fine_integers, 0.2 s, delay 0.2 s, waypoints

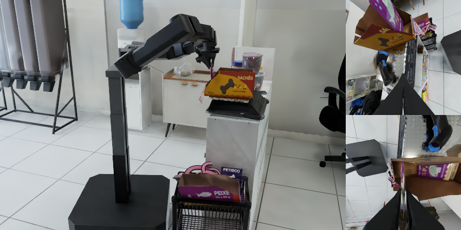R 556 -49 273, 13 3 -99, 98 -18 12, 11. L 552 155 217, 32 -66 -67, -82 16 -55, 0. Base. Camera 417 -1935 659, -4 94 -34, 100 4 0
55577,-4853,27332,23612,19670,1810,1105,55250,15480,21665,15487,-23084,12134,0,0,0,0

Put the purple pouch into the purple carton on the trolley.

47935,-8306,29565,25025,18115,2679,550,55218,15462,21633,15469,-23093,12123,0,3,8,25
